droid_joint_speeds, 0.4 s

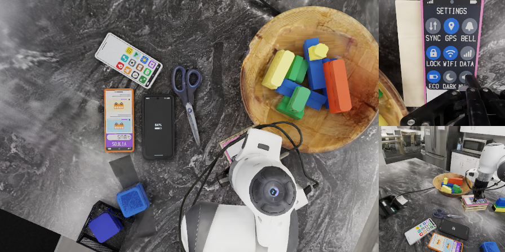R joints 18 -15 -10 -144 -4 130 -32, 432 61 96, 0 -1 -100, -67 74 0, 0. Camera 499 204 972, -1 -1 -100, 25 -97 0

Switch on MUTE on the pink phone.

[0.00, 0.06, -0.01, -0.05, 0.00, 0.10, -0.01, 1.00]
